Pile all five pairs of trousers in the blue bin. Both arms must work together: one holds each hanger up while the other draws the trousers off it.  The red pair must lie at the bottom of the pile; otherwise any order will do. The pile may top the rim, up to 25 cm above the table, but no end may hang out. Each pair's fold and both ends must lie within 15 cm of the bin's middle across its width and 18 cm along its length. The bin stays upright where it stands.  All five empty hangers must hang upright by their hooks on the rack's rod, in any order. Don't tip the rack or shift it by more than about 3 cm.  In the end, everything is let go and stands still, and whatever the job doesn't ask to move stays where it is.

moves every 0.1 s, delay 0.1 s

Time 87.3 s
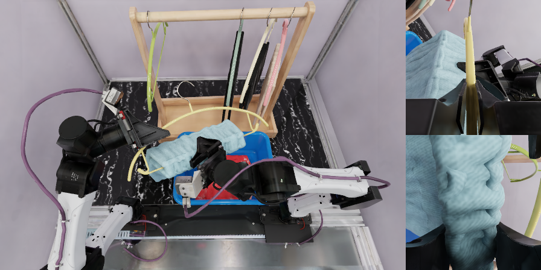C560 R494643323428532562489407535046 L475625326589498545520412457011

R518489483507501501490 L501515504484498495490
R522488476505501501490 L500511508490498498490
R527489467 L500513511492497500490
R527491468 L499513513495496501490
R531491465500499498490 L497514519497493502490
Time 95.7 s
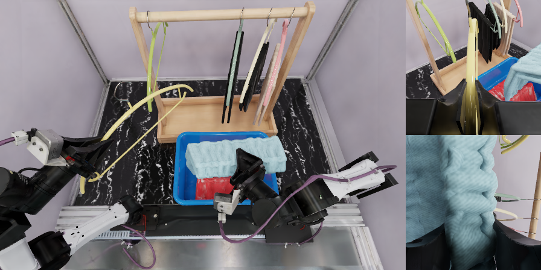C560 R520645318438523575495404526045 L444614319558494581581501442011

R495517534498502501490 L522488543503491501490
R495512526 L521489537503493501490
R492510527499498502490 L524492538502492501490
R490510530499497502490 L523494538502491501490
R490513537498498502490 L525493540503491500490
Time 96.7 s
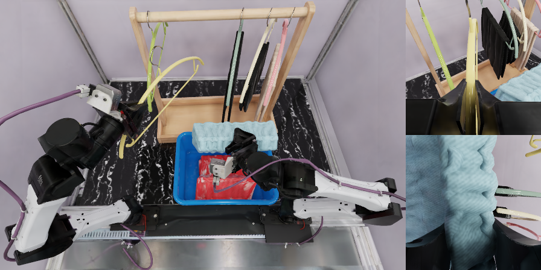C560 R523659345448531579494406533045 L462612344546496589589503454011

R486505519501495505490 L523498531503492500490
R484506515501495506490 L524498531503492500490
R485509515501495506490 L527497534504491499490
R488508514502496505490 L520495527504492499490
R490510510503497505490 L520494527505491498490
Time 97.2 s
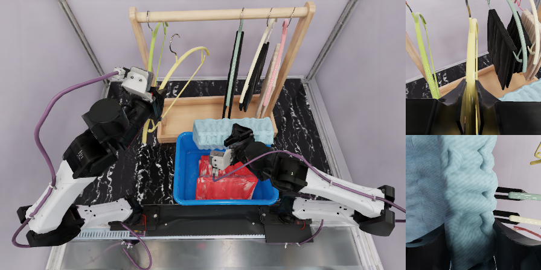C560 R523666351447533578494407535045 L474614358539499592592505461011

R488512505503497506490 L521493527505490498490
R489516503503497506490 L525492531506488497490
R491510503503497506490 L521493525505489498490
R492509503504498507490 L522490522506487497490
R492508503505498509490 L522483518508484496490
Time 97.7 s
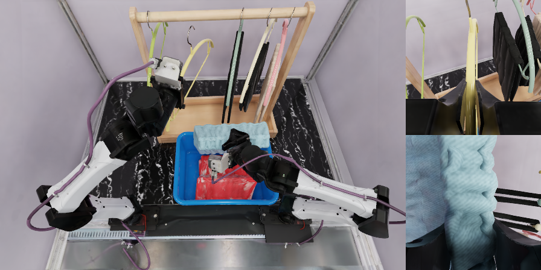C560 R522676351447535577490407536045 L485619369529499596595508471011

R492509503505498509490 L521477516510482494490
R493506499503499508490 L527480510509481495490
R493499495502499508490 L528483503509480496490
R494498495502499507490 L518482497507483496490
R495499482498499506490 L504481510506488496490
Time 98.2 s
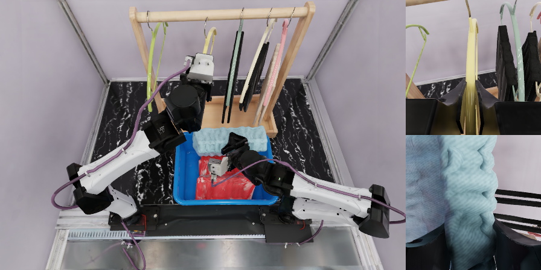C560 R521682350445533577493407535045 L501616373512490599599508489011

R497500471495500506490 L490480525504491496490
R498501460491501505490 L486480531503494496490
R502501456488503504490 L489486531502496498490
R505499471490505504490 L499495520
R507500477490507504490 L506504515500503502490
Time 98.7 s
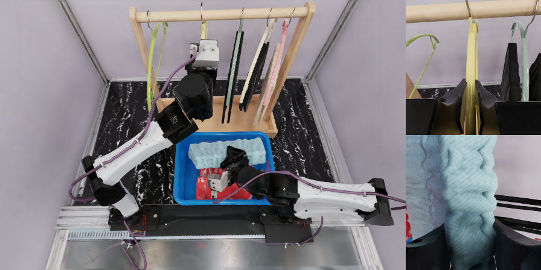C560 R518684335440539570491410543045 L498611382501485599600503499011

R508503480490508503490 L506510515499504502490
R508511478489508503490 L504512516499503502490
R504518476488506502490 L503515517
R504529481487506502490 L505520517499502502490
R504538483485505500490 L506524517499502502490
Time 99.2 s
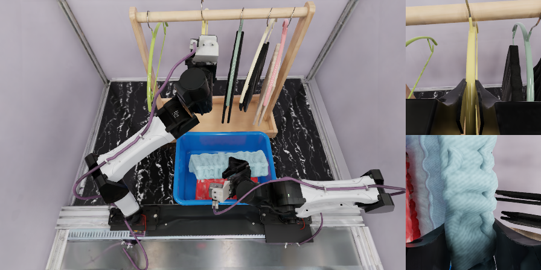C560 R519687326441546567496416554045 L498613387503485599600503498011

R504540488486504499490 L506524515499502502490
R504542490486503498490 L505521512
R503544491486501497490 L505514508
R502548491485499496490 L503508505
R502547490485499496490 L502505503
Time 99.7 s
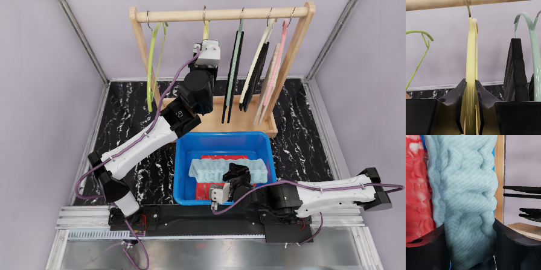C560 R520692325443548567501419559045 L499619390503487599600505497011

R501545487485498496490 L501505503
R501542484484498496531 L501506503
R500540484484497496531 L501506503
R500539484484497496530 L501505503
R502527490490498495500 L500502501
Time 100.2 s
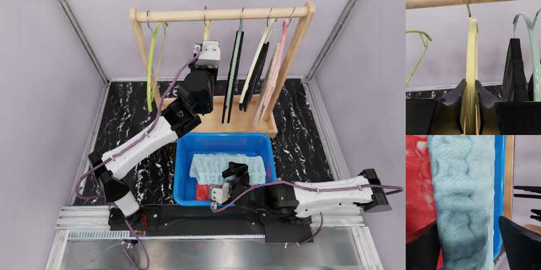C560 R520700323443555561499425566075 L499620391504487599600505497011

R502515494495500497500
R501507498
R501502501
R501487492
R500474483
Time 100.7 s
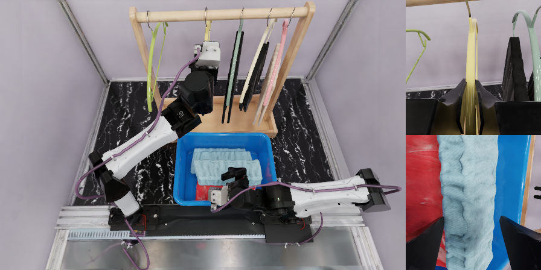C560 R521705321445560558497430571075 L500620391505487599600505496011

R500466479
R500455480503502502500
R504456484504505502500
R507460487505505501500
R507471494505506500500
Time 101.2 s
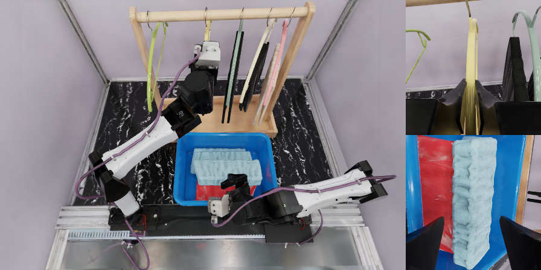C560 R519693310442561554494431572075 L500620391505487599600505496011

R508474498507506500500
R507476500508505500500
R505474498508504501500
R503473499507504502500
R503475500507504502500
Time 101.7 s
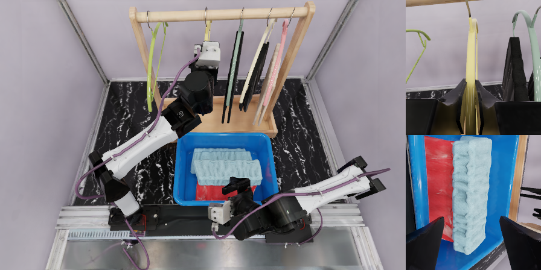C560 R520688306444561557494429570075 L500620391505487599600505496011

R503477501507504502500
R502478501507503502500
R502478502507503503500
R501477502507502503500
R501480503506502503500
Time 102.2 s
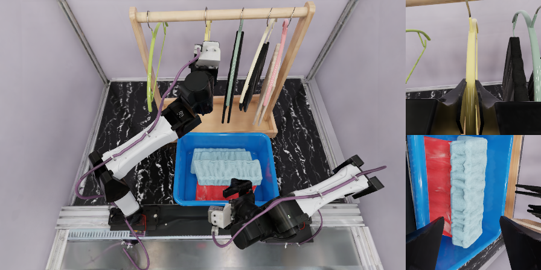C560 R521685304445559559494427568075 L500620391505487599600505496011

R501482504506502503500
R501484505506502503500
R500485505505502503500
R499485505505502503500
R499485505505502503500
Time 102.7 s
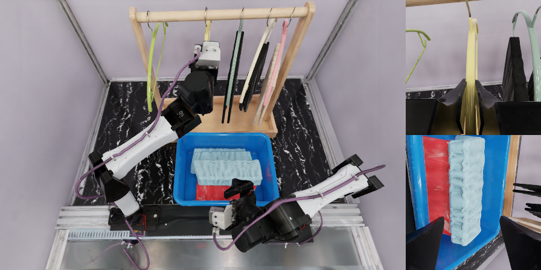C560 R521684304445558560495426567075 L500620391505487599600505496011

R499487505504501503500
R500492504503501501500
R500496502
R500497501
hold
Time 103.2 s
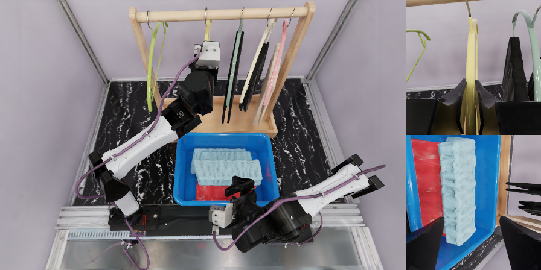C560 R521680305445555563498424565075 L500620391505487599600505496011

hold
hold
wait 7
R497486499503497500500 L500503500
R494471498506494500500 L500505500
R494467498507493500500 L501506500
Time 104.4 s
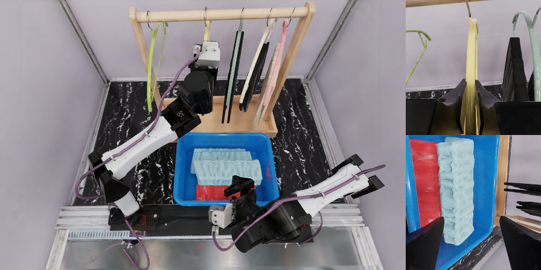C560 R520678305444554563496423563075 L499621391505487599600505496011

R494461498509492500507 L501504501500500500530
R495460500511491499507 L501502501501500499530
R494455500513490498505 L501501501501500499527
R496465500511493499500 L501503501
R496465499512493498500 L501499498
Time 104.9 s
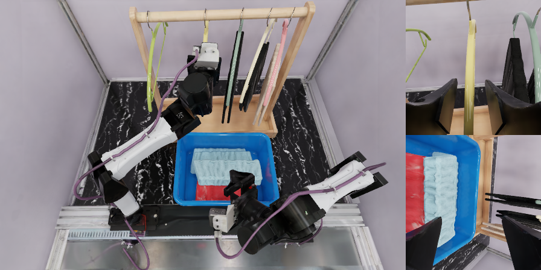C560 R517662303436548560491418556082 L499620391504485599600503496041

R496464499512492497500 L502495495
R495456498513491498500 L502490492
R497465499510493499500 L502489492
R498464498511493499507 L501486487
R498464498512492498507 L503488483498501503500
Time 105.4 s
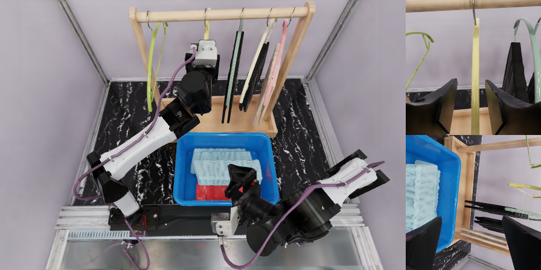C560 R515648302430541558486412546083 L498617390502484599600501498041

R496461496512492498505 L505489481498501504500
R497457496512492499500 L503486475498501504500
R497456496513492499500 L500485471498500504500
R498470497511494498500 L515491478500503503500
R499484499508496498500 L529498488503506503500
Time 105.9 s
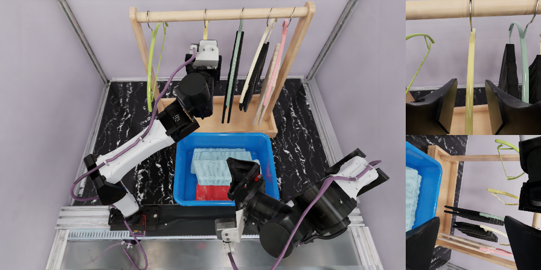C560 R513632300424534555482407533087 L499612382504484599600501496041

R500496500505498498500 L529503497503506503500
R500500500503499499500 L536510504504507503500
L543517508503508504500
L549522510503509505500
L548524509503509506500
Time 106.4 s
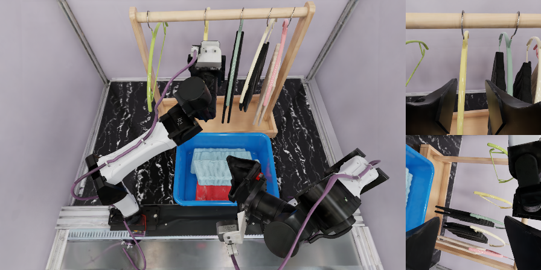C560 R513631301424534555480406529087 L505609381507478597600496492041

L544523507503508506500
L538519505503508505500
L534516504502507505500
L533517504502507505500
L532518504501506506500
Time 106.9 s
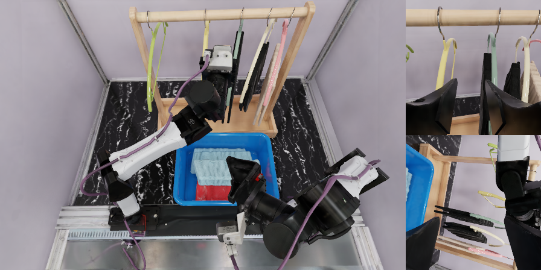C560 R513631300424533555480406528087 L511611383511474596599496487041

L532519504501506506500
L532520504501506507500
L530519503500506507500
L528519502500506507500
L525519501499505507500
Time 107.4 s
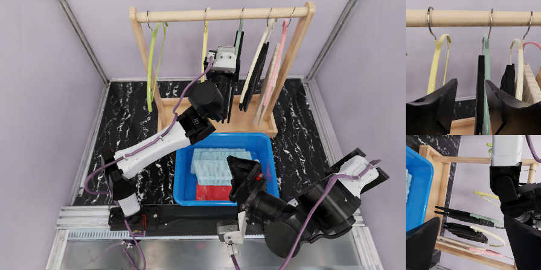C560 R513631300423533555481406529087 L515612384514472595599496485041

L524518501499504507500
L523519501499504507500
L523519502499504507500
L521518502499504507500
L514514502499502505500
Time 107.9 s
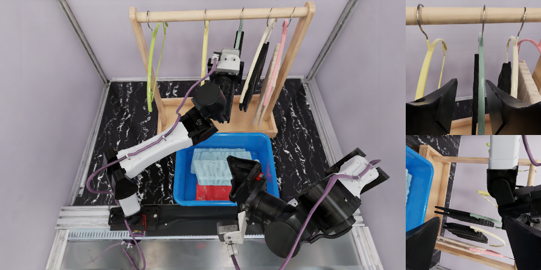C560 R513631300423533555481406529087 L519615385517473595598499482041

L506506500499501503500
hold
L497498499
L497498500
L497498500
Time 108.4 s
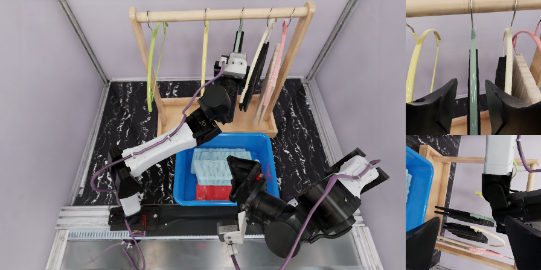C560 R513631300423533555481406529087 L521617385519474595598501480041

L497498500
L497497499
L497496499
L497495499
L497495499
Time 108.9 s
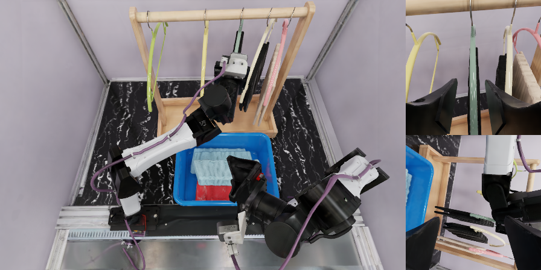C560 R513631300423533555481406529087 L521618385520475595598502480041

L497495499
L497495499
L497495499
L497495499
L497495499
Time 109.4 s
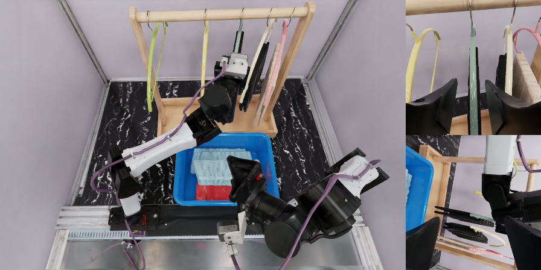C560 R513631300423533555481406529087 L521618385520475595598503480041

L497495499
L497495499
L497496499
L497496500
L498497500
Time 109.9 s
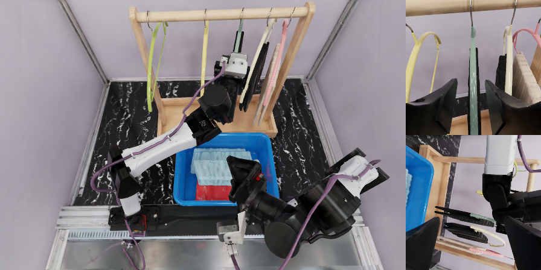C560 R513631300423533555481406529087 L521618385520475595598502480041

L498497500
L498498500
L498499500
hold
hold
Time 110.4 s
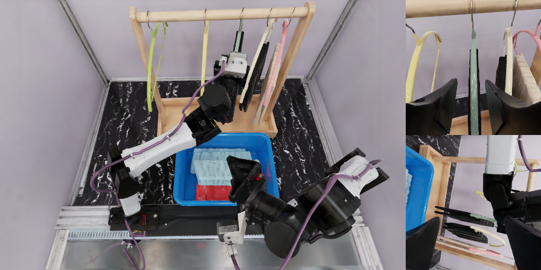C560 R513631300423533555481406529087 L521617385519474595598502480041

hold
hold
hold
hold
hold
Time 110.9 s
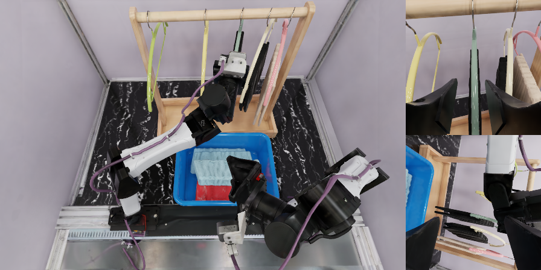C560 R513631300423533555481406529087 L521616385519474595598501481041

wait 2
L504505511
L506509521
L510513530
L515518538
L520525539499502503500
L523527536499503504500
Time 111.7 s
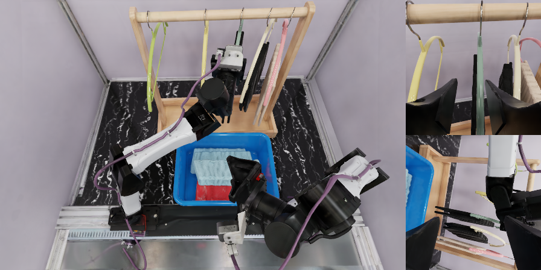C560 R513631300423533555481406529087 L520616392516473595599499483041

L519522524499503503500
L516516519500503502500
L513513517500503502500
L512512515500503502500
L511513514499502502500
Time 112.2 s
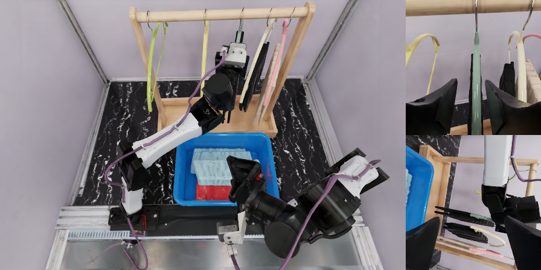C560 R513631300423533555481406529087 L522619397518473595598500482041

L511515511499502503460
L512515510499502503460
L512516510499502503475
L510516510498501503490
L509515509498501503490
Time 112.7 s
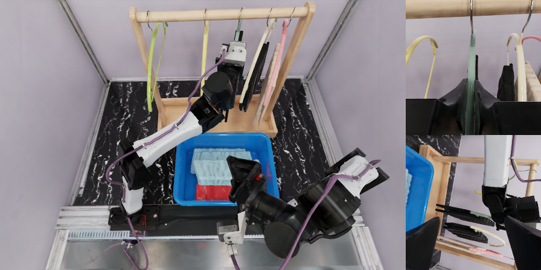C560 R513631300423533555480406529087 L523619398519472594598499480011

L507514508498500503491
L504509504498500503491
L503504501498500503491
L501499495498500504491
L499494490498500504491
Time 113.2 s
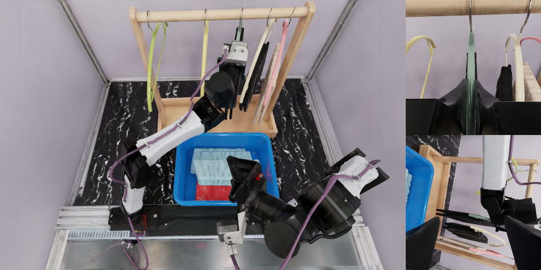C560 R513631300423533555480406529087 L524619399519472594598499480011

L499495490498500503491
L499495491
L499495492
L499495492
L499495492
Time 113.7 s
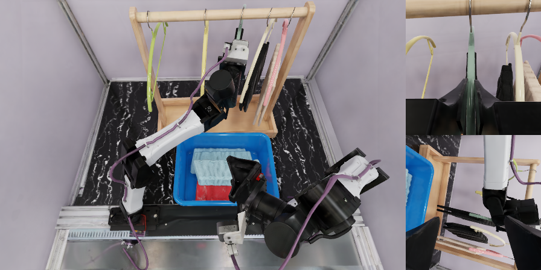C560 R513631300423533555480406529087 L524619399519473594598500480011

L499495492
L498496493
L497496494
L497496495
L496495496
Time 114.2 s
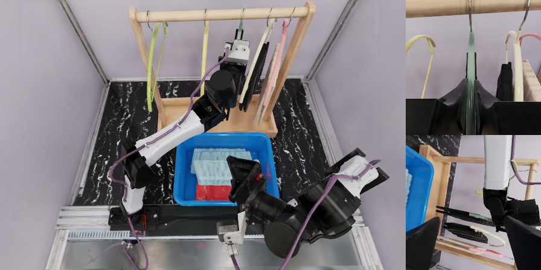C560 R513631300423533555480406529087 L525619398519474595598501480011

L496495496
L496495496
L497496496
L498496497
L499496497
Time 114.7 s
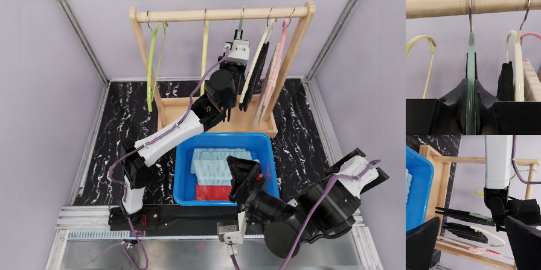C560 R513631300423533555480406529087 L524619398520475595598502480011

L499497498
L500497498
L500497498
L500497498
L500497498
